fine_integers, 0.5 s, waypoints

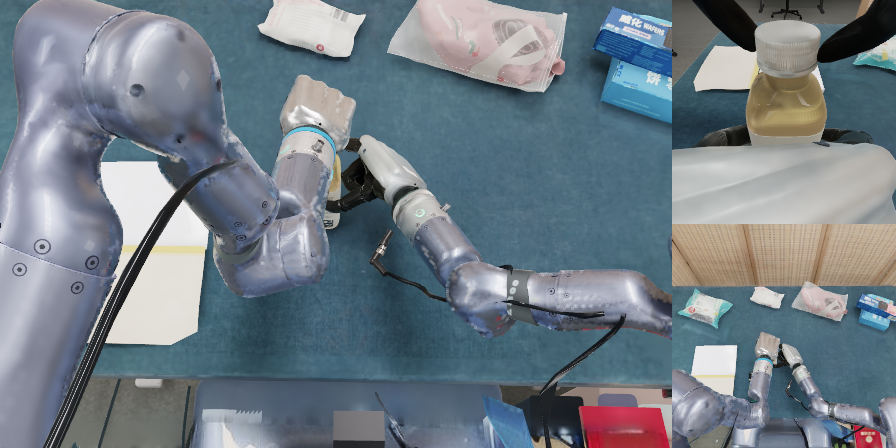R 430 50 92, -3 91 -42, 100 4 1, 55, tips -11 89 125, -24 134 142, -30 75 97, -42 82 78, -56 78 66. L 431 58 172, 0 0 -100, 96 -28 0, 37, tips 4 91 121, 21 125 141, 26 80 93, 40 85 77, 55 82 65. Camera 22 16 845, 42 2 -91, 4 -100 0
43035,4978,9168,-14767,-15537,-9594,5532,-1088,8852,12532,-2427,13354,14225,-2966,7508,9745,-4179,8190,7765,-5639,7799,6620,43066,5832,17196,25082,18891,35,3700,409,9086,12066,2119,12455,14071,2646,7966,9266,4024,8509,7653,5496,8182,6458

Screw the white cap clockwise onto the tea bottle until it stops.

42840,4877,8845,-14828,-15514,-9487,1112,-1105,8799,12596,-2427,13359,14225,-2965,7508,9743,-4179,8191,7765,-5639,7799,6620,43085,5935,17220,28228,13822,-71,0,415,9071,12091,2119,12431,14066,2645,7966,9264,4023,8509,7652,5496,8182,6457
